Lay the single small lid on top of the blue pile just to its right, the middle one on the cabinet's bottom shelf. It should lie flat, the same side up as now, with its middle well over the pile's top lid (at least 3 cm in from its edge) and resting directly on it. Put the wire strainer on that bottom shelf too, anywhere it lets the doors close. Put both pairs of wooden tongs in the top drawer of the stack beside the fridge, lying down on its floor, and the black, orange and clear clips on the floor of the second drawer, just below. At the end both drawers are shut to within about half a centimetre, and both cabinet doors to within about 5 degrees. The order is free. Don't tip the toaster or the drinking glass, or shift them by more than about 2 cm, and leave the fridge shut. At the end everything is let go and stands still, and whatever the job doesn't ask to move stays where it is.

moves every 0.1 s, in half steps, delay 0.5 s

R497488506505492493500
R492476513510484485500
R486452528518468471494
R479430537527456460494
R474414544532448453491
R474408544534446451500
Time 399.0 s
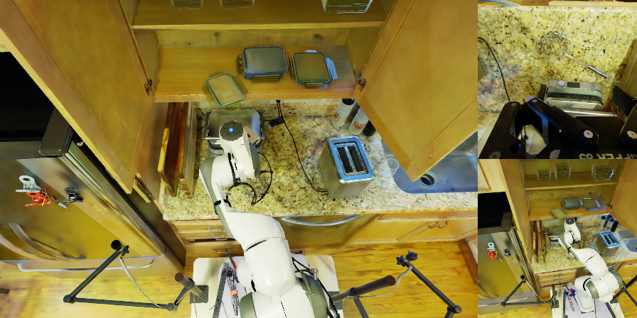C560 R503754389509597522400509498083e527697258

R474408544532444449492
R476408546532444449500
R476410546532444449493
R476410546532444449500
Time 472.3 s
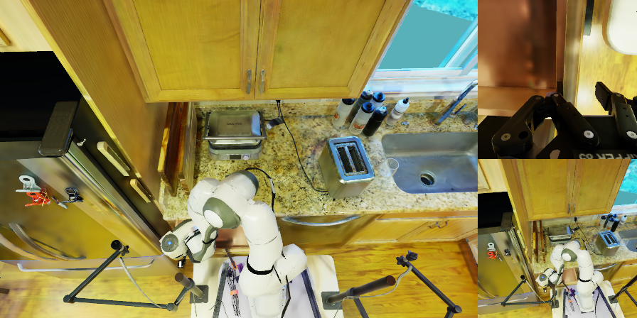C560 R434871327500600508502508400044e496713337

R530392575514510496500
R559390611521518493500
R583392638525524489500
R597394654526528486500
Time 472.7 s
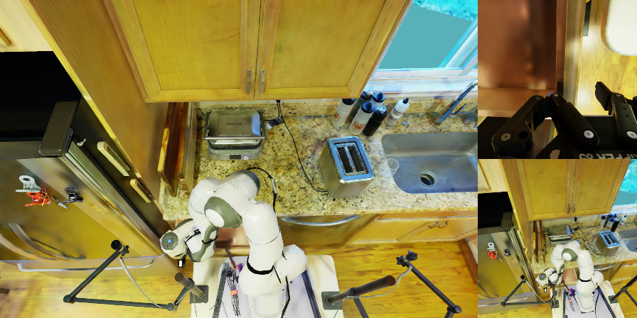C560 R434870327500600506502506400044e498711337

R602392658528530484500
R590388647526528486506
R579384637524524487506
R543374607520514495505
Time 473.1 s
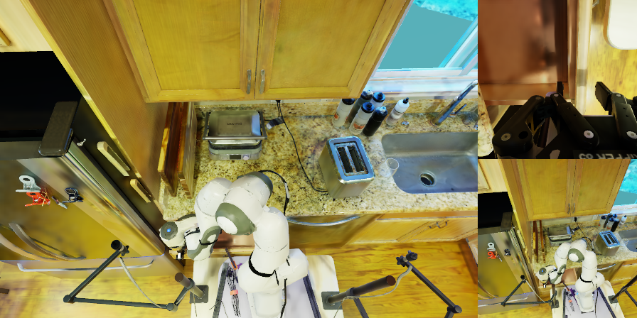C560 R436856335500600506495506400044e507702328

R511364581514504502500
R466352545508490513500
R430342517501480522500
R401334497497472527500
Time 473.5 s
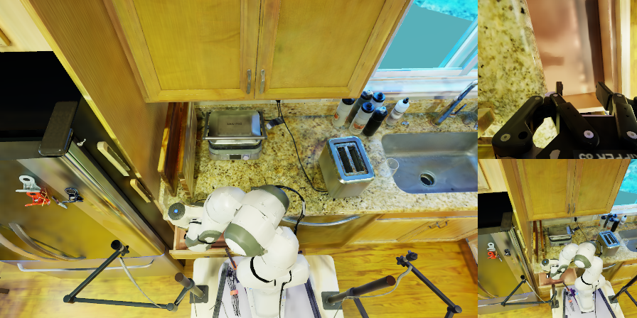C560 R449843356506599513479514403048e514694311

R387330485494468529500
R391332482493468535500
R397336483489468540500
R418338493490472548500
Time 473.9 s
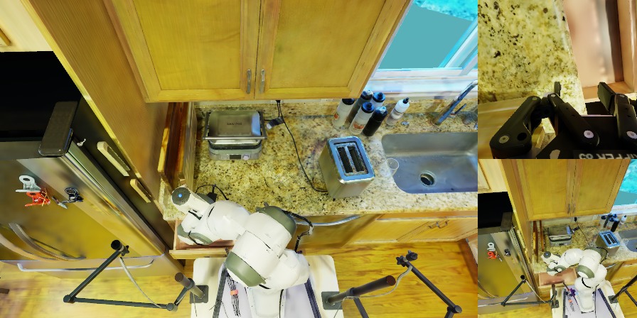C560 R450826367501598518476517404050e516691293

R433340497491474556500
R452340502494478563500
R464338505495480569500
R471338506498482573500
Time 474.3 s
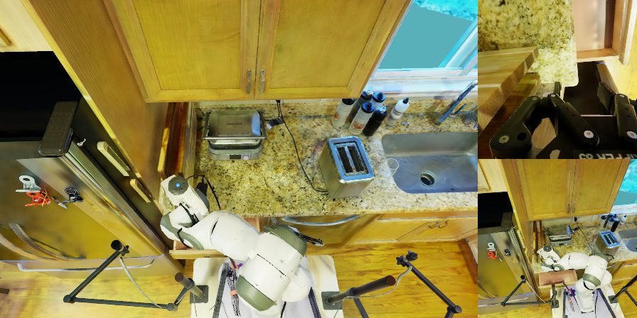C560 R435804366481597516487514402050e522691281

R474338503498482573500
R476340501498482575500
R476340499498480575500
R478362499499482565500
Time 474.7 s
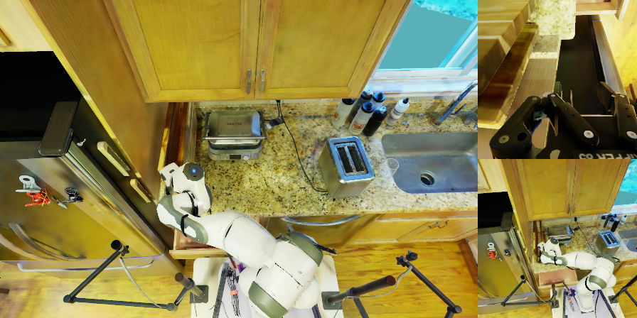C560 R426781367452587511494509401050e531691276

R478380499499484555500
R480418499499486534500
R479446497498488518500
R481464496499490510500
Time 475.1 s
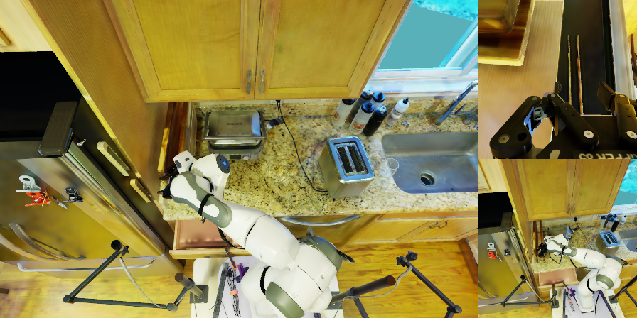C560 R423759370422562508496508400050e542692275

R481472496501490506500
R481474496501492506500
R484474498499492504500
R486478500499494504500
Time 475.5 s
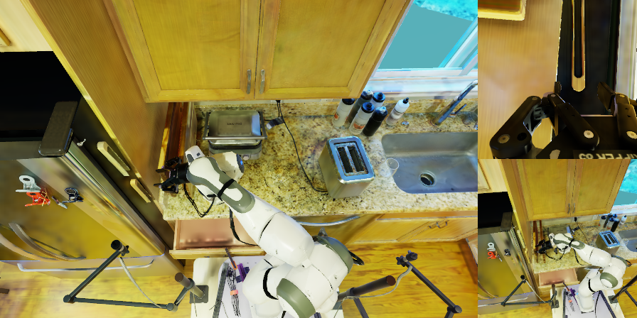C560 R422745371409541505498507400050e548693275

R488488504
R493498505
R495506505
R498506502
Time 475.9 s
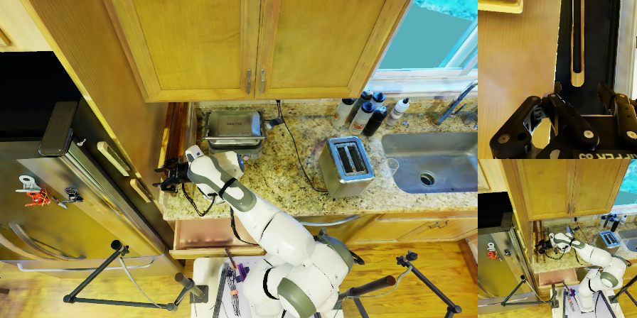C560 R421743370408539503500507400050e549693276

R500504502
hold
hold
hold
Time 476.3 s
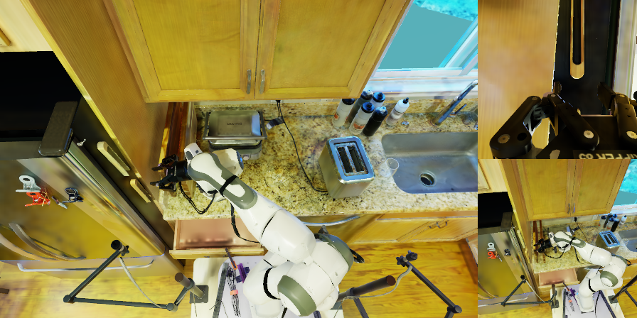C560 R420741370407537501502507400050e549693277

R479512493
R456524488
R437532484
R428536489
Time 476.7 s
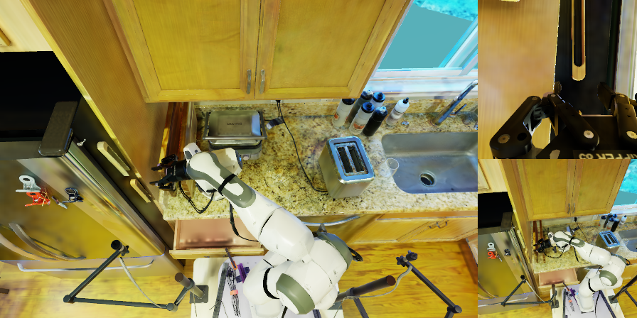C560 R419741370407537501502507400050e548692278

R431534499
R439528508
R447522513502506498500
R455518514502506498500
R470510514500508500500
R480506513500508500500
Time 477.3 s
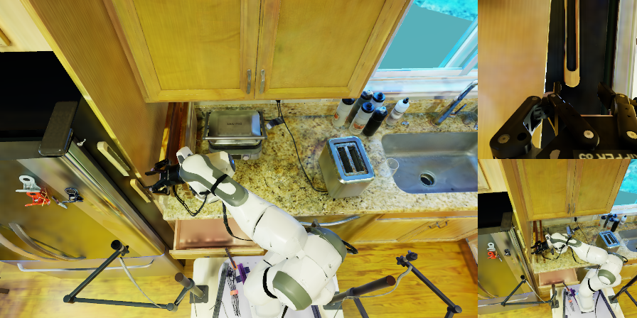C560 R412745367407537498505506400050e545691281

R489504511502508500460
R493502509502508500460
R495500507502508500460
R495500507502508500462
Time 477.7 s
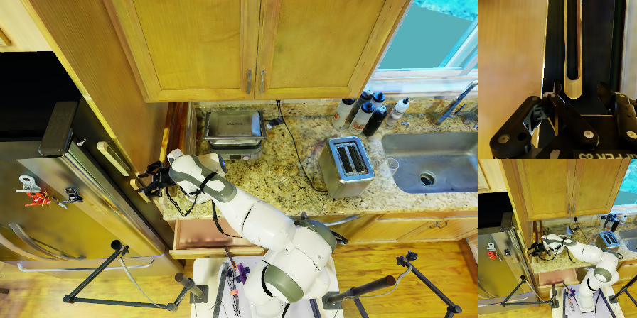C560 R405748367407538497506506400050e540690285

R495502505500506500471
R496502501500504500476
R496500499500502500477
R496500499500500500477
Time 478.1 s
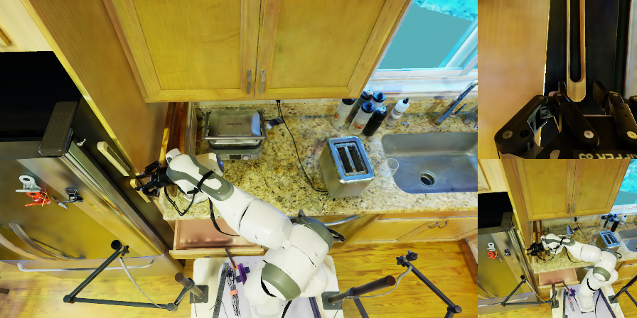C560 R404749367407538497505506400034e538690286

R496500497
R496500497
R496500497
R496500497
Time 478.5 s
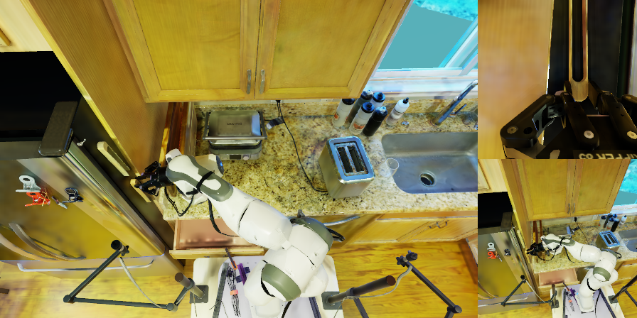C560 R404749368408538500503507400024e538690286

R526498497
R556494499
R565524491494494487490
R573556484488486471490
R566602463483480452490
R554634448484478440490
R552662435491482433490
R552678424498486428490
R560684419504488427490
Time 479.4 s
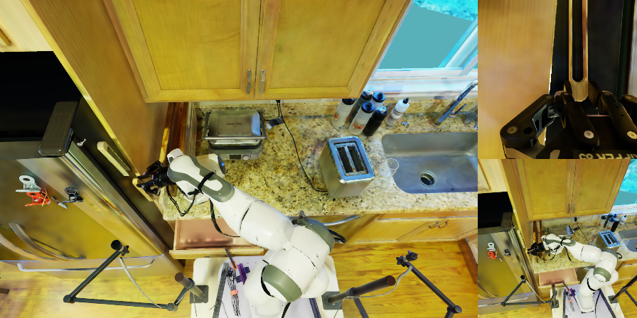C560 R408751369409542499504507400024e538690286

R567684425510492426490
R569682428514494425490
R572680434516494425490
R572680438518494427490
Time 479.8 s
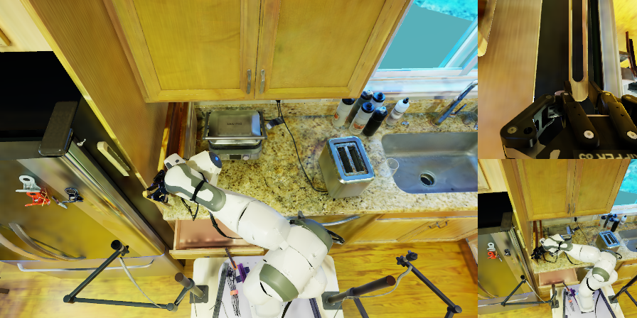C560 R412768362424564490515502401024e536690286

R571680442519496429490
R569678458516500437490
R567676473513504446490
R565674503509512462490
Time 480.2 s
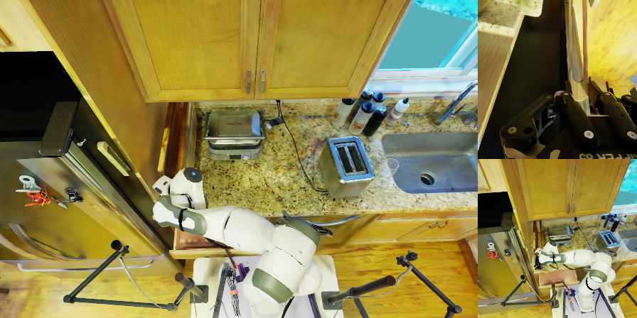C560 R419798347457589490525501403024e528690287

R564672526505518477490
R564670544500524488490
R565668550497526494490
R564652554499516492490
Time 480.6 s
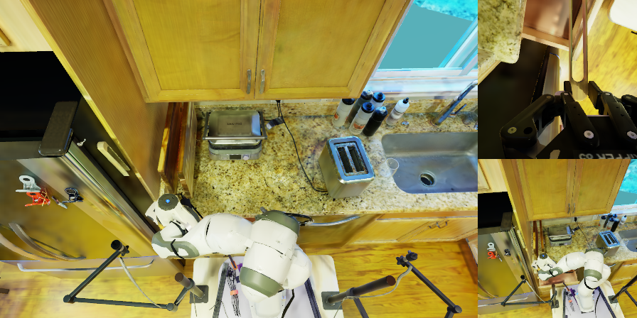C560 R426824336488599497530501405024e518691294

R561638550500504488490
R551608548507486477490
R543584547512470470490
R537562548517456463490
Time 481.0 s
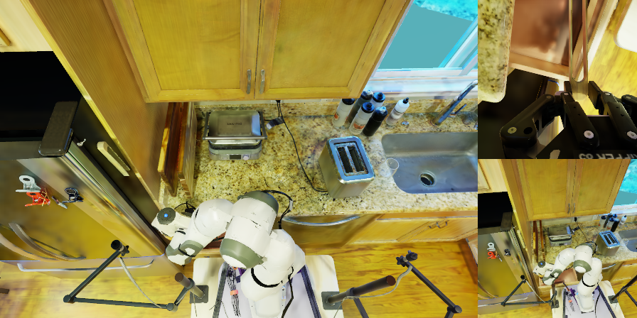C560 R432844339495600501525502403024e507695309

R541548551520446457490
R542548555522446457490
R542552557521446461490
R540566555520452467490
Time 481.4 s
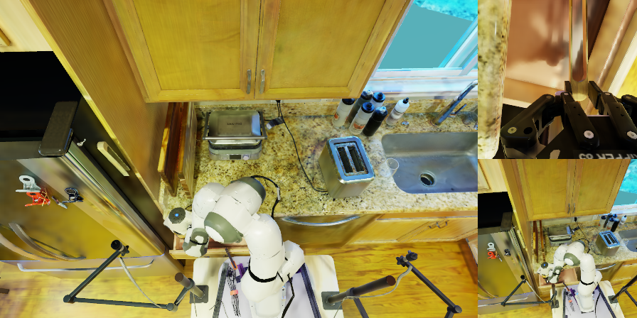C560 R439864345499600500528501404024e498704325

R538576556519458473490
R535572550515468478490
R530564546514480482490
R526550541515488488490
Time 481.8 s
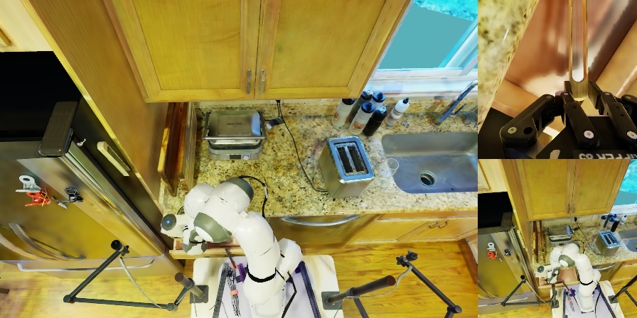C560 R441872349513599509552501415024e489711327

R523538539515494490490
R521522536513498492490
R520510532511502494490
R520502532509502495490
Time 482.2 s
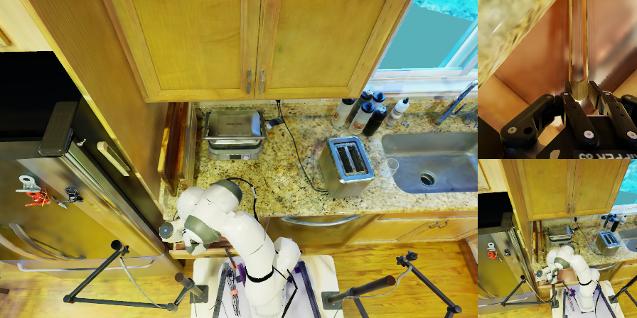C560 R443884352520596518570499429024e480719329

R524496531509502495490
R526496529509502495490
R528498529509502495490
R526496525509504495490
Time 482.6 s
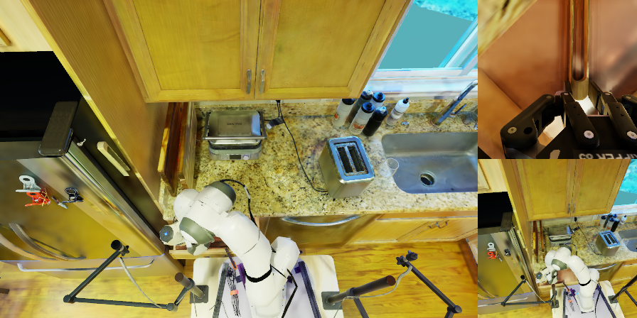C560 R443889353521596520573498432024e477723330

R518496516507504495490
R511498507
R504498501
hold
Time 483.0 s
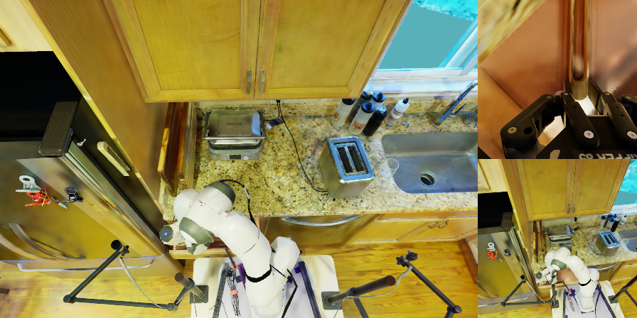C560 R443889354521595521573499432024e476724330

hold
hold
hold
hold
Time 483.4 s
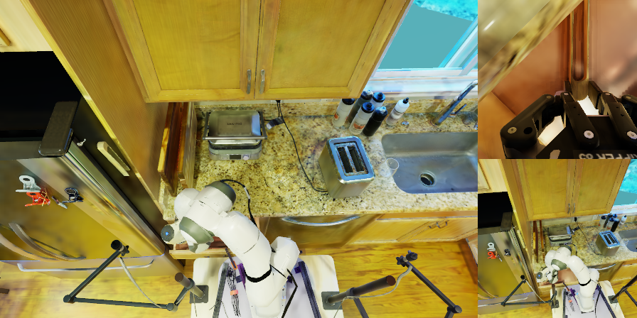C560 R446889357524594524572499431024e476724330

hold
R498498500
R498498500500500502514
R498496500500500502512
R499468494497502504514
R499438490493504507507
R500408482489506510500
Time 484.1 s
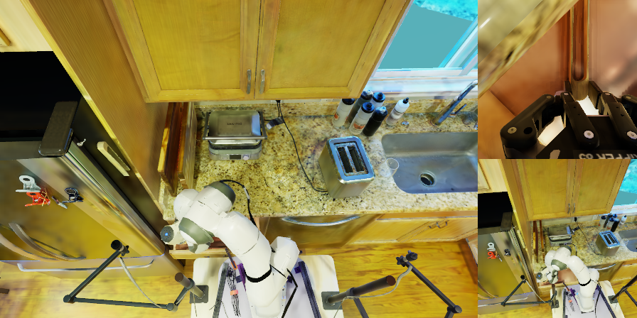C560 R446889357524594525572500431024e476724330

R505388475485508512500
R511374474485510512500
R517368474485510512500
R510350481490516513500
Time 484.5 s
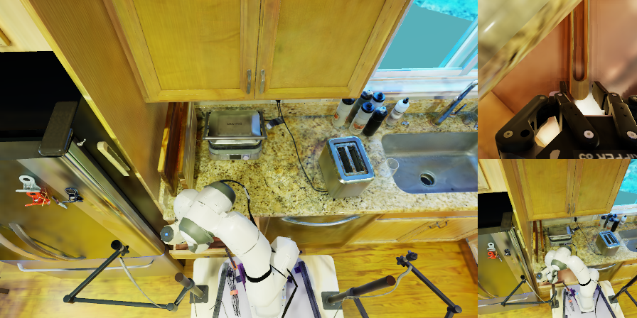C560 R446888357524594525572500430037e477723330

R502334486496524515500
R495318493502530516505
R492308497504534516505
R490304497506536515507
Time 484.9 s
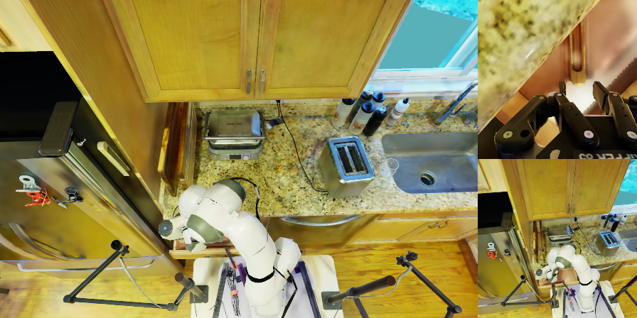C560 R443873356518597519567502426038e488712326

R490306499506536517500
R490310501507536519506
R490314501505536520500
R492316503501532522500
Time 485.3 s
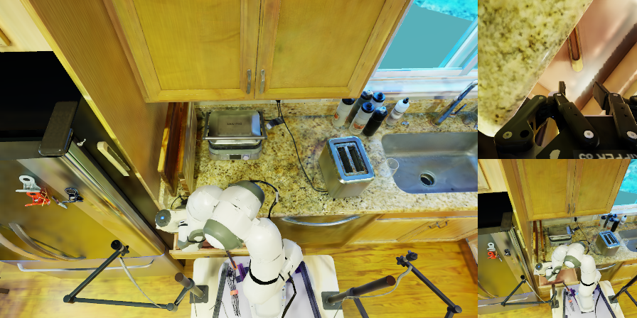C560 R439853355512598517556507417041e500701318

R488316504497530527500
R488316502492522533500
R490316503489514540500
R494316503486508544500
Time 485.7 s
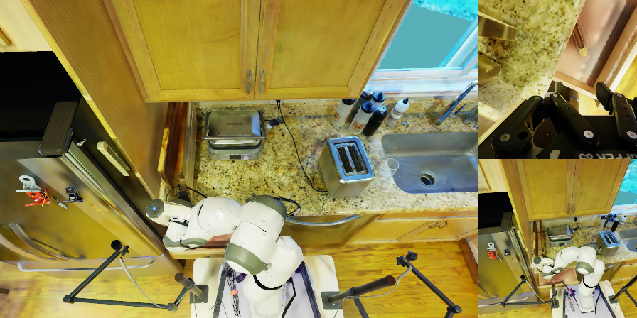C560 R433821357505598520534517408050e516692299

R494316503484504547500
R492316499484502547500
R490316497484500547500
R486318498484500549500
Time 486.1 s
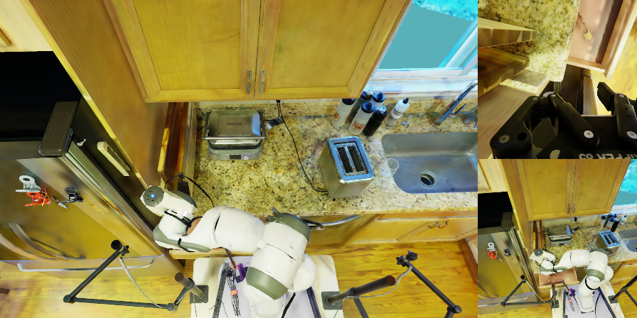C560 R430797358494598520518521404050e528690287

R484318498484500549500
R482318500484500549500
R482318502486500548500
R480318503486498548500
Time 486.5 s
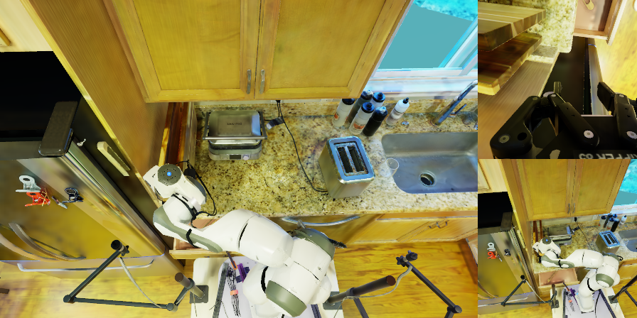C560 R428768360472595516507518402050e540691278

R478318503486498548500
R478320505490494548500
R478322505492492547500
R480328505498488547500
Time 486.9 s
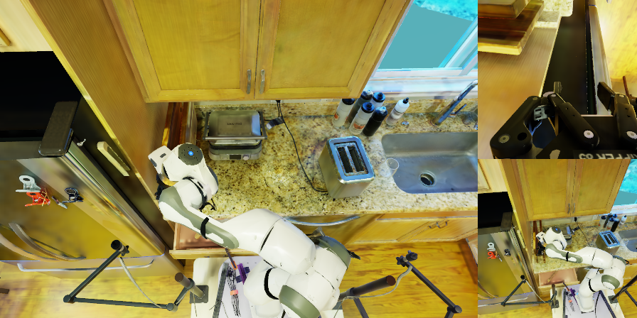C560 R426741361450586512498512401050e549693275

R480332505502484546500
R481336507506482548500
R481336509508482547500
R479358511510484541500
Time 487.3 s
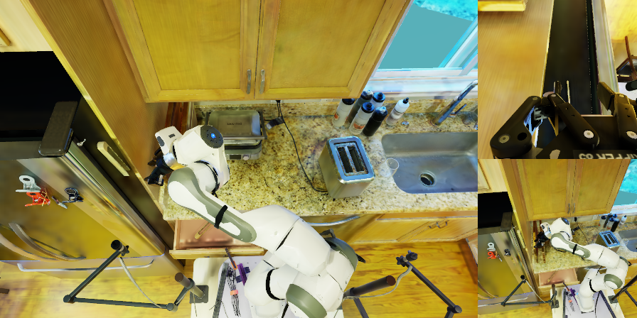C560 R424710362428569509492505400050e553694275

R480382513511486535500
R478424515509492523500
R476456517508494515500
R476478517507496509500
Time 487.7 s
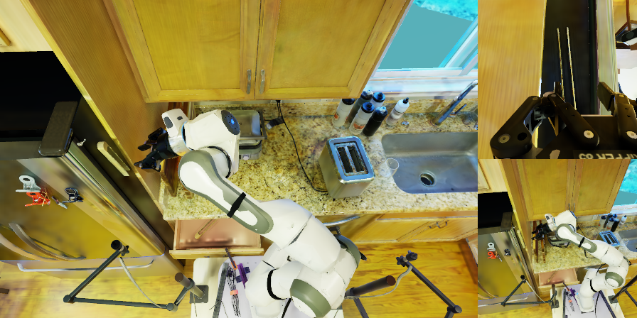C560 R423688362416554505496503400050e556695277

R478484517507498509500
R482486515507498507500
R484486514507498507500
R485488512505498505500
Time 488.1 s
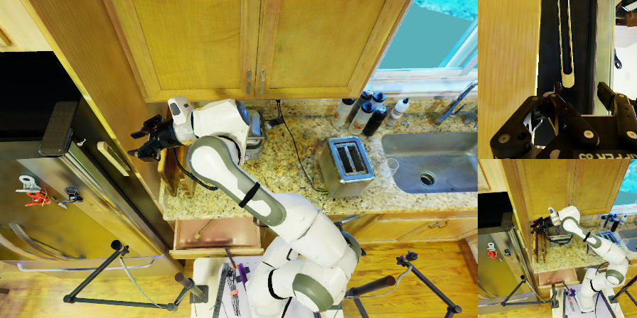C560 R424673361409541501501504400050e557695280

R489492510
R495496505
hold
hold
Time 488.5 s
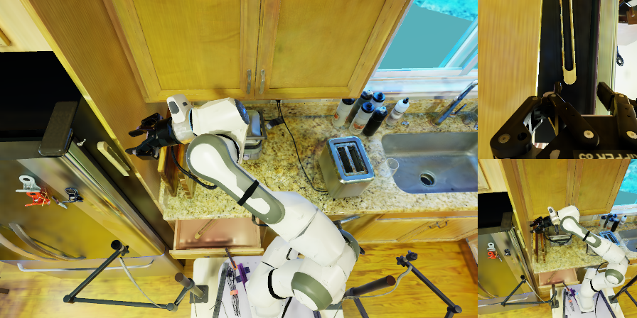C560 R422672362408539500502505400050e556694281

hold
hold
R504502499
R504502497
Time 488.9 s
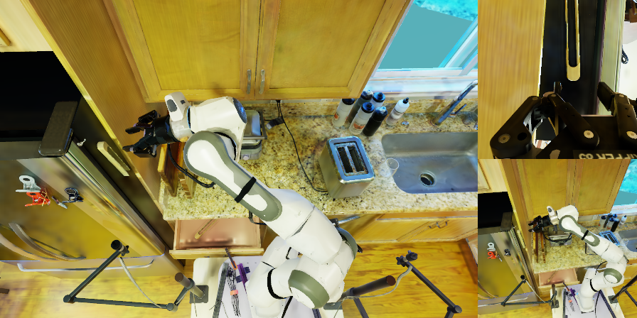C560 R420671363407537500502507400050e555694282

hold
R502502498
R502502498
R502502498
R502502498
R502502498
R502502498
R502502498
R502502498
R502502498
R477514497
R453524496
R433532497502500500500
R419532501
R422530506
R431524509
R443516510
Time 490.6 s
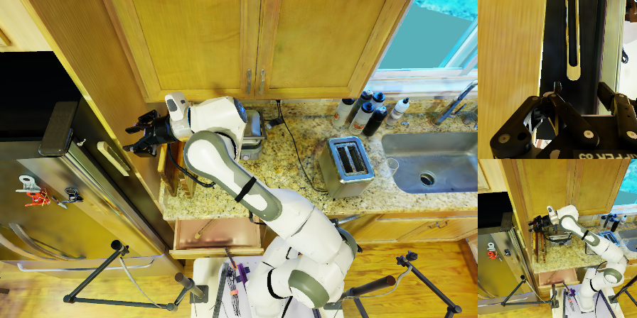C560 R420671363407537500503507400050e554693282

R451510509
R465502509
R475496507
R483492508504502503460
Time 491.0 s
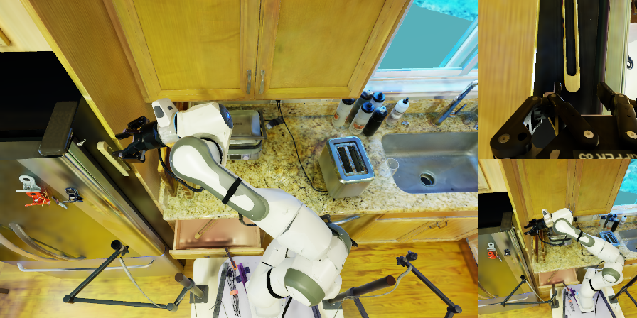C560 R411676362407538500503506400050e551692284

R485490508504502503460
R485490506504500501460
R485492506502500502463
R487492506502500502472
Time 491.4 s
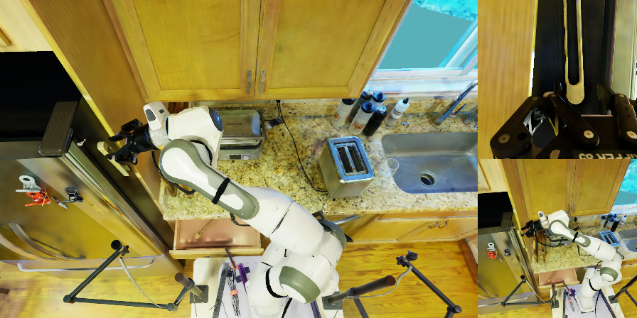C560 R405679362408538500503506400050e548691286

R487494506502500502477
R486494504502500502477
R486494504500500502477
R486494504
